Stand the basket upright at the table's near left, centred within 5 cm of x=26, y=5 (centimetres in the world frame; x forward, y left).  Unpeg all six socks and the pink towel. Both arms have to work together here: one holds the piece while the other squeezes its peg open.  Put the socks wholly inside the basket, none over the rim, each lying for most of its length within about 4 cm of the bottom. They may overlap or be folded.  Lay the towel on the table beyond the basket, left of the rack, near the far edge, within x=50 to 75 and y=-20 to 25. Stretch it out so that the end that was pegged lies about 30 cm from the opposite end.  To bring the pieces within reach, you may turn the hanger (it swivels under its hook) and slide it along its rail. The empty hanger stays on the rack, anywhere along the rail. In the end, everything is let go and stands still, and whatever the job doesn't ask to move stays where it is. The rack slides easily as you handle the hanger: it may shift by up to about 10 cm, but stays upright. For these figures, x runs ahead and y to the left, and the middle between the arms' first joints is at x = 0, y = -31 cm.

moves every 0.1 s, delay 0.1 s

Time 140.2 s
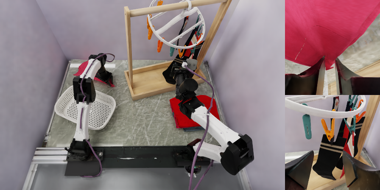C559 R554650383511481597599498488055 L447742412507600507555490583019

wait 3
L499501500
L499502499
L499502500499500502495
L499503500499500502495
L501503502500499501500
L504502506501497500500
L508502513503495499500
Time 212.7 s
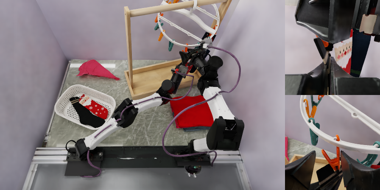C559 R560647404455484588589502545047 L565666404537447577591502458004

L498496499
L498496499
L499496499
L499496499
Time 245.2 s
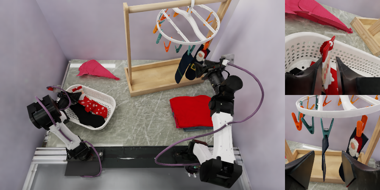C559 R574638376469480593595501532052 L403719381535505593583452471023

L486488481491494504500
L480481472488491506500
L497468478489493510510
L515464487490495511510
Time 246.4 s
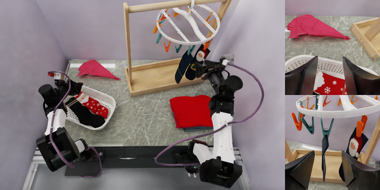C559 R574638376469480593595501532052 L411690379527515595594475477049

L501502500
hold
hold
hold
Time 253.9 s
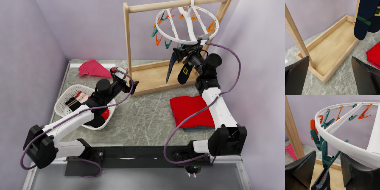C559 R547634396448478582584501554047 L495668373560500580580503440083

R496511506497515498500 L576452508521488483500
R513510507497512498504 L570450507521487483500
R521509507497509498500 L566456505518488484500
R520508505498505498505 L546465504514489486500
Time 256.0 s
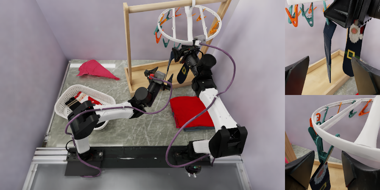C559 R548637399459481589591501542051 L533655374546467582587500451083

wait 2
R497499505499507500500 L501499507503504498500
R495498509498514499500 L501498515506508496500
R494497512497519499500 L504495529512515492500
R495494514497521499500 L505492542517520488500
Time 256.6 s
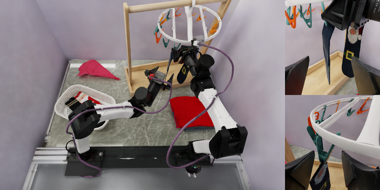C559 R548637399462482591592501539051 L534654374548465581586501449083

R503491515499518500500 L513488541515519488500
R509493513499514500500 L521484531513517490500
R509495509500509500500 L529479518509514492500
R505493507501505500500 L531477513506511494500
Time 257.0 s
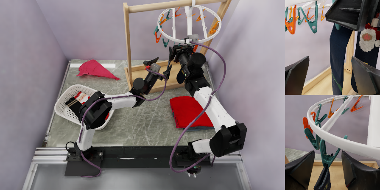C559 R546638401475485596597500525051 L536656393553453570581502441083

R502491506502503500500 L528484517503508496500
R500491505 L526494520500506499500
R499492504 L522504518498504501500
R499494502 L516510516496503503500
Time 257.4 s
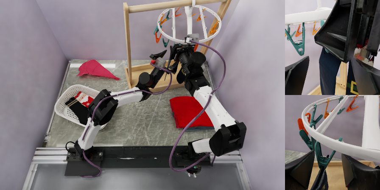C559 R547637402479485597598499522051 L545648397554444563576501436083

R498496501 L509511511496503503460
R499496500 L504508507497502502460
R499497500 L501506505498502501460
R499498499 L500505505498502501460
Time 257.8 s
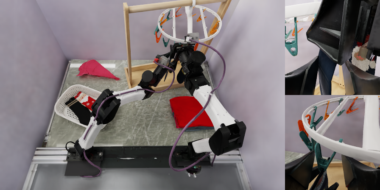C559 R547636403479485597598499521051 L548649399555446563576501435045

L500505505498502501460
L500505505498502501475
L500505505498501500494
L500505504498501500494
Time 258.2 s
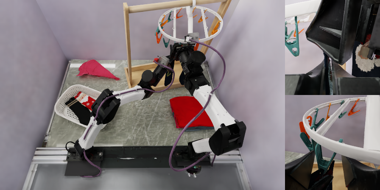C559 R547636403479485597598499521051 L548650399556446563575501434007

L500504503498500500494
L500504502
L500504502
L500503501
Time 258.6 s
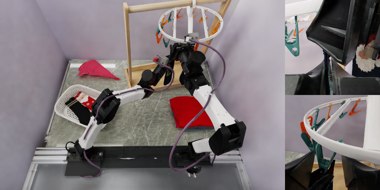C559 R547636403479485597598499521051 L548650399556446563574500433007

L500503502
L500503502
L500503501
L499503501
L499503501
L500503501
L500503501
L500503500
L500503500
L500503500
L500503501
R500499500500500501460 L500503501
R500499500500500501460 L500503501
R500500500500500500460
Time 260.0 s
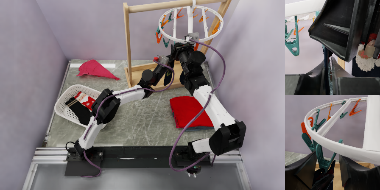C559 R547636403479484597598500521032 L548651400557447564575500433007

R500502500499500500478 L500499498
R500502500499500500479 L499498498
R500502500499500500479 L499498498
R500502500499500499479 L499498498
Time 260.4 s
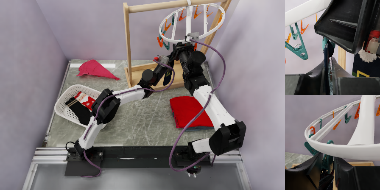C559 R547636403479484596598500521022 L548651400557448564575500434007

R500502500 L499498499
L499498499
L500498499
L500498499
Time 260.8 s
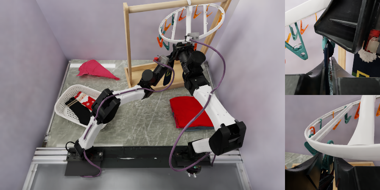C559 R547636403479484596598500521022 L548651400557448564575500434007

L500498499
L500498499
L500498499
L500498499
L500498499
L500498499
L500498499
L500498499
L500498499
hold
L499502498
L497506496
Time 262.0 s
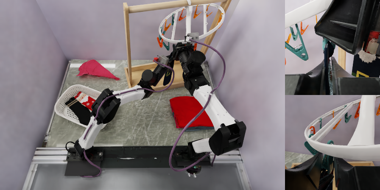C559 R547636403479484597598499521022 L548651400556447564575500434007

L490511487499500501494
L483515479497500503494
R501494500 L470511466494500506494
R502493500503501502490 L459495457493500505494
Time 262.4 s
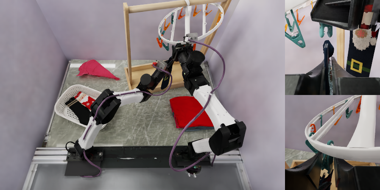C559 R546638402478487597597499522022 L547658397559450564574501432007

R502493500503501502490 L443474455498504500494
R502495500 L433465461501507496494
R502497500501501501525 L427479470502511495494
R502498500501501501525 L425496480502514495494
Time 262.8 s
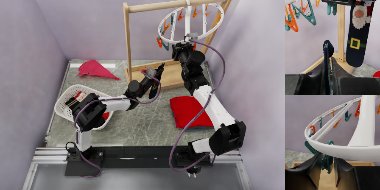C559 R546637403478485596598499522022 L529664385564462567573502431007

R502499500500500501523 L430505482502516496494
L439503478503519495494
L458492474504519495494
L473483474506517494494
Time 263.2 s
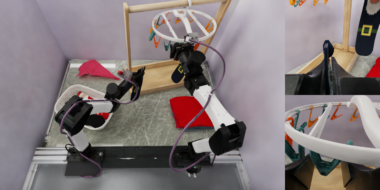C559 R546636403478484596598499522046 L506671385567464565569499428007

L491478476506514495494
L499479481505510496494
R499502500 L503482485504507497494
L501484489503505497494
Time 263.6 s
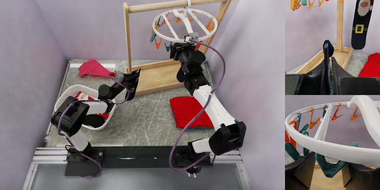C559 R546636403478484596598499522046 L499671381573461556561499420007

L499485491502503497494
L499485492502503497494
L499487494502502498494
L499492497
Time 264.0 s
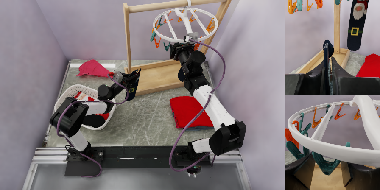C559 R546636403478484596598499522046 L500668379574459553558500419007

L500498500
L500501502
L500501502
L500502502
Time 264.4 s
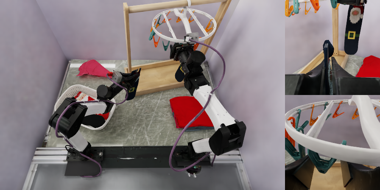C559 R546636403478485596598499522046 L500666378574457552557500418007

L500501502
L500501502
L500501502
L500501502
L500501502
L500501502
R495500499501502500500 L495509497498496501494
R489500499502503500500 L489516491497492502494
R476500498503506500500 L476534479494483505494
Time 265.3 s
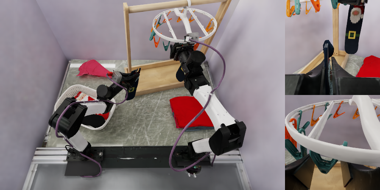C559 R546636402479485596598500522046 L499667378574458553558499419007

R465500498504510500500 L465545469493475507494
R467501503506515500500 L457548467493470508494
R475504510507520499500 L452546471494468509494
R501504513505519499500 L443536491494472507494
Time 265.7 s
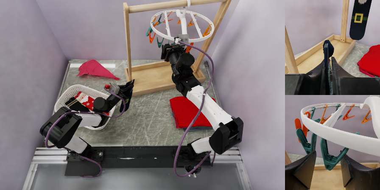C559 R534636401482481597598500518046 L490681368565469569572497430007

R519500512504515499500 L436528506494477504494
R525495507504510500500 L433517518495484501494
R522494505504507500500 L432515523495489500494
R513496502503504499500 L439515518493495498494
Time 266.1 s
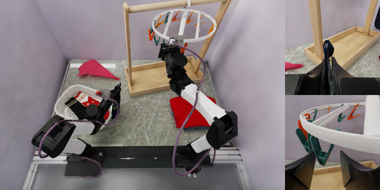C559 R535637404492479598600500508046 L473688369549474583586497449007

R506498500502503499500 L448515512492500497494
R504500499501502498500 L453518502489498496494
R503500499 L454520496487496495494
R503500499 L453522490484491494494
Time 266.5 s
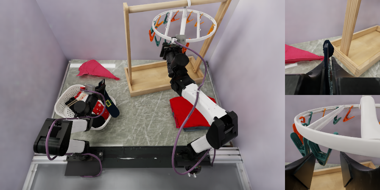C559 R537636404494478597600500506046 L449691377536478591592492462007

R503500499 L449525488482486493494
R503501495 L448533488479484492494
R503502492 L448540487478482491494
R503506480 L451548487478482491494
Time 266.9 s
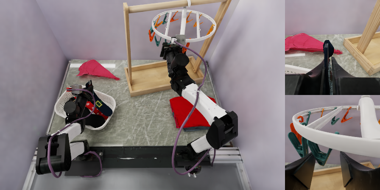C559 R538636404495477597600499505046 L428692375516487598597484482007

R503512469 L454550486480482490494
R503517459 L456548485483482490494
R503517454499499499500 L456544485486481491494
R514512456498497499500 L458539486489482492494
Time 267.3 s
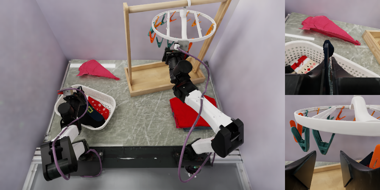C559 R540636394496476597600499504046 L413703371497502600597475504007

R525509460497494499500 L460537486490482492494
R535505464496491498505 L469528489493486494494
R539508467493488497505 L478518492496489496494
R534515472490485496506 L489509495499494498494
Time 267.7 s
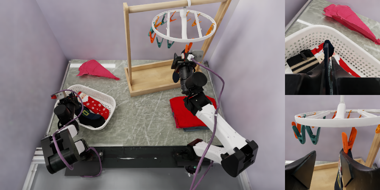C559 R552630379495470595600501505048 L400713368480514597592470524007

R524522476487481496500 L495504497501497499494
R508530486485481496500 L498502498
R497532494485482498500 L499502498
R485529500487484500500 L500502498
